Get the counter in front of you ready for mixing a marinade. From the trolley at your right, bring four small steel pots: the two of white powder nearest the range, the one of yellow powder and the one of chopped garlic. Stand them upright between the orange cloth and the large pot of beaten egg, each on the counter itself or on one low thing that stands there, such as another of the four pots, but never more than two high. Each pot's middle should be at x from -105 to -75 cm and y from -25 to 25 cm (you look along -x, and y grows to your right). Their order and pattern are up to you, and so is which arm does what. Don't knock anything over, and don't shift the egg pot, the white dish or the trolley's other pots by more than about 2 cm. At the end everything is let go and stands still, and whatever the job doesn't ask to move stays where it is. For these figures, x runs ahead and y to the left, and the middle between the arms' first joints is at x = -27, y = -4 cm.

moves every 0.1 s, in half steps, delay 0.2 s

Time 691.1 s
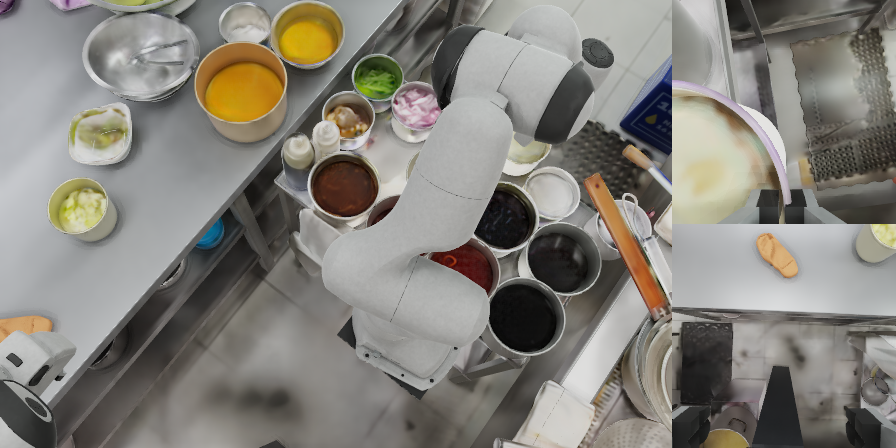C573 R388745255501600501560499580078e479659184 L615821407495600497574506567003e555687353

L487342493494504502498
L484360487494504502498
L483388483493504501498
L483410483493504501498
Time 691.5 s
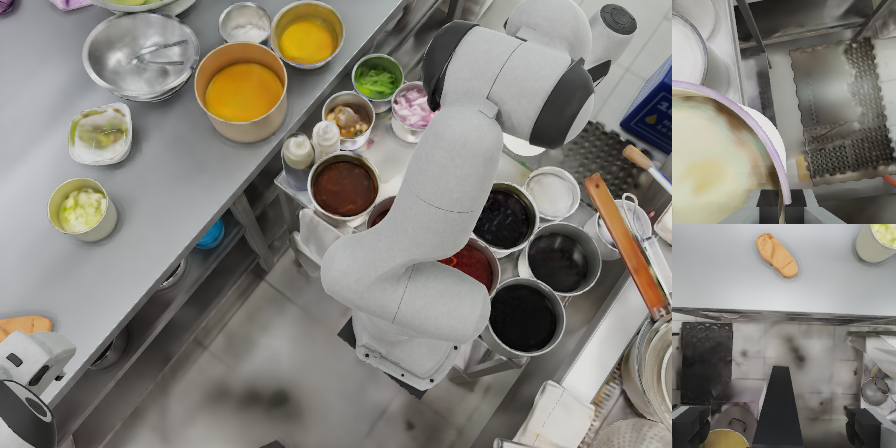C573 R388745255501600501560499580078e479659184 L616803409494600497574506567003e552679348

L485438481493504501498
L488458482493504501498
L491470482493504501498
L492474484493504501498
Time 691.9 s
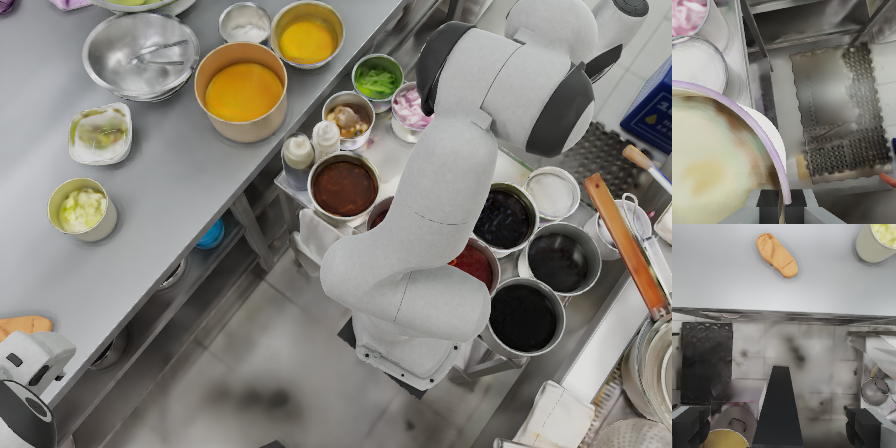C573 R388745255501600501560499580078e479659184 L615795409494600497573506568003e549674344

L493474485494504499498
L494474489494504499498
L494480492
L496488495
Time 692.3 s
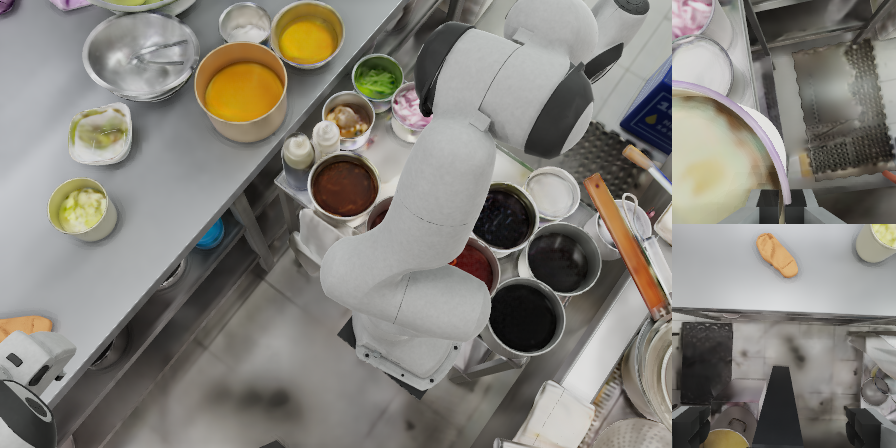C573 R388745255501600501560499580078e479659184 L614793407494600495574508566003e548673343

hold
hold
L501506502
L503504503
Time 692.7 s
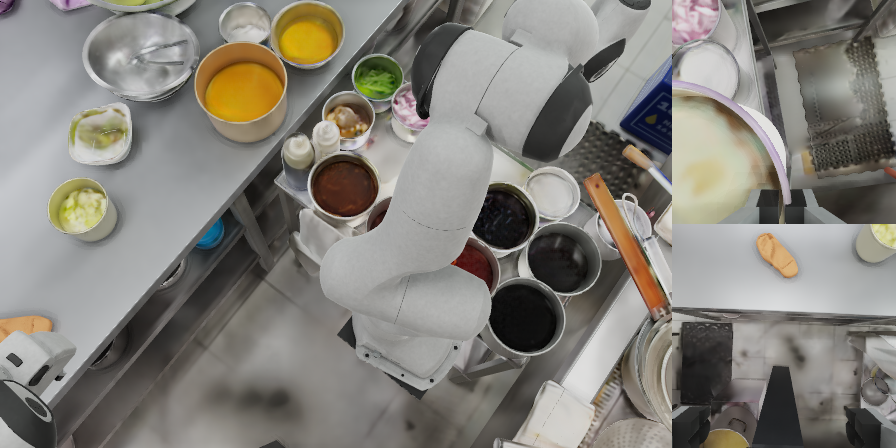C573 R388745255501600501560499580078e479659184 L614791406494600494575509566003e547671342

L503504503
L504504505
L504504505
L504504505
L504504505
L504504505
L504504505
L504504505
L504502505
L504500505
hold
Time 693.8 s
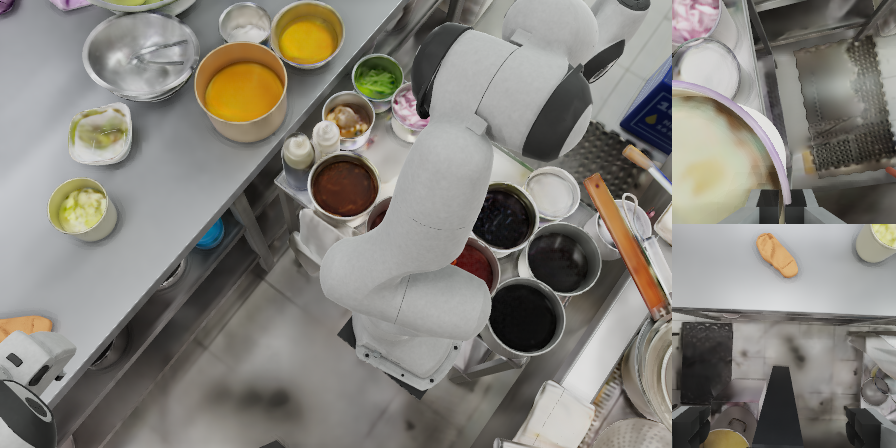C573 R388745255501600501560499580078e479659184 L614791406494600494575509566003e547671342

hold
hold
hold
hold
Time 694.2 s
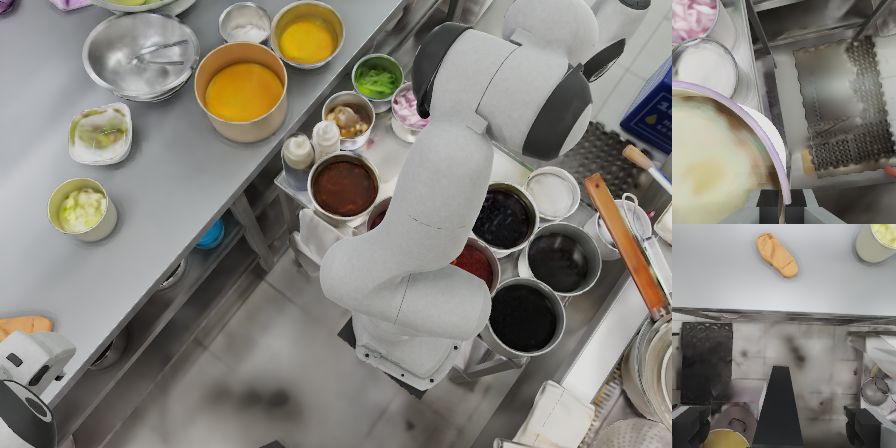C573 R388745255501600501560499580078e479659184 L614791407494600494575508566003e547671342

L485498494
L471496493
L442492485
L418486479
L399478471
L390472463
L389468459
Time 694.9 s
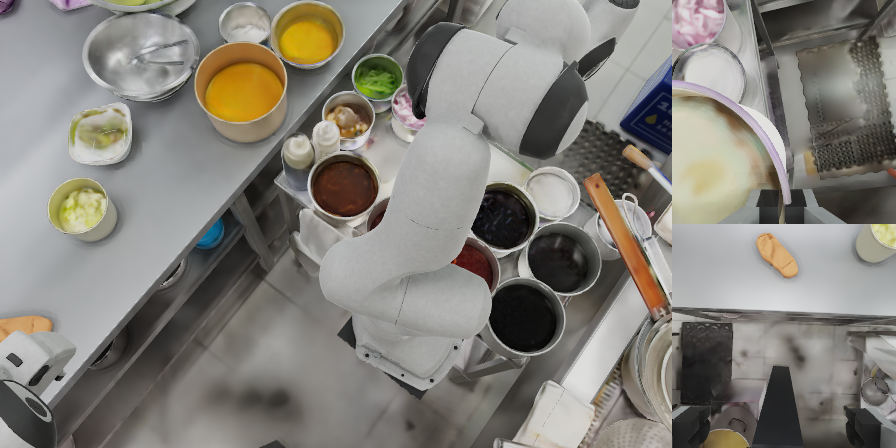C573 R388745255501600501560499580078e479659184 L605792407494600493574510566003e544669340

L391466455
L393468453
L393468453
L393470453
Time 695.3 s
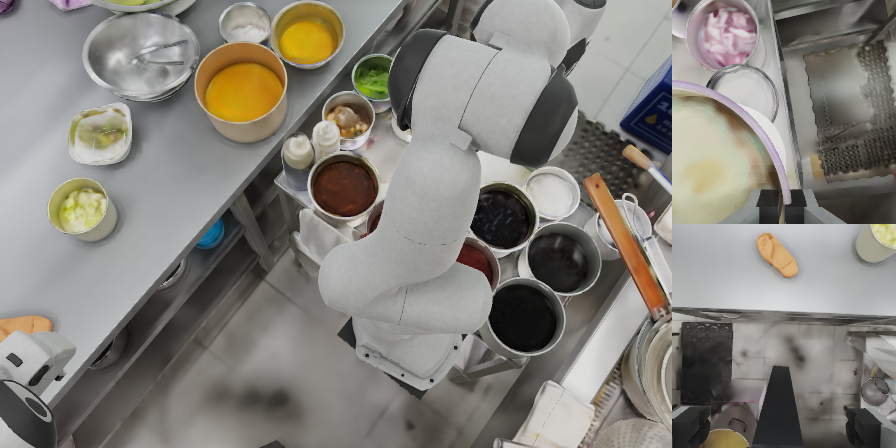C573 R388745255501600501560499580078e479659184 L592789404494600492574510566003e539664335

L394470455
L394470455
L394470458506502501498
L394472458506502501498
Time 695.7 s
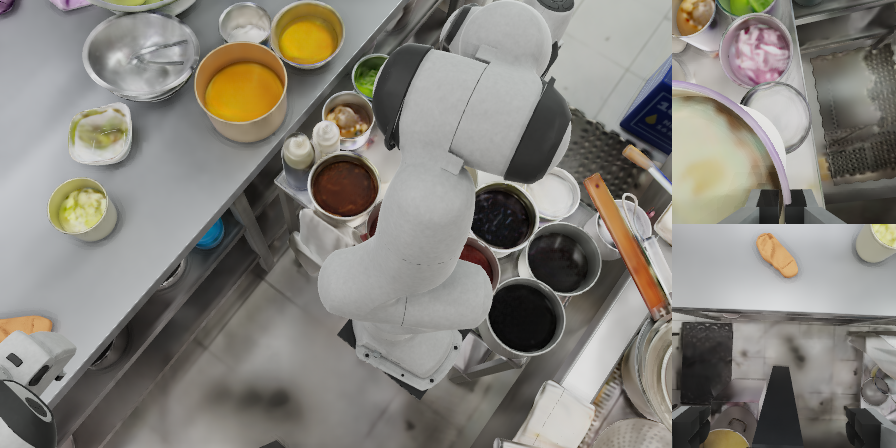C573 R388745255501600501560499580078e479659184 L578787400494600492574510566003e535659327

L394472458506502501498
L394472458506502501498
L394472458506502501498
L395472459506502501498
